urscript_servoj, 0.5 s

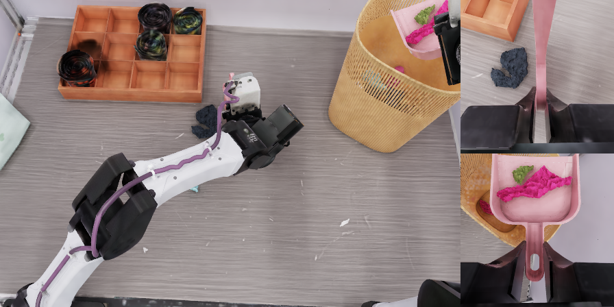R joints -5 92 117 -61 8 -30, 402 -377 379, 79 -19 -58, 14 -87 47, 25. L joints -51 137 110 -33 -54 -55, 435 -39 68, 81 28 -51, 33 -94 1, 10. Camera 4 -33 863, 40 1 -92, 5 -100 2
servoj([-0.0862, 1.6071, 2.0390, -1.0590, 0.1309, -0.5267]) # right
rq_move(182) # right
servoj([-0.8932, 2.3863, 1.9232, -0.5808, -0.9404, -0.9539]) # left
rq_move(227) # left

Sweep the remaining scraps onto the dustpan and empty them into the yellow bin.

servoj([0.0708, 1.6015, 1.8425, -0.8790, 0.5647, -1.2703]) # right
rq_move(255) # right
servoj([-0.8785, 2.2825, 1.6865, -0.4266, -0.9961, -0.9725]) # left
rq_move(255) # left
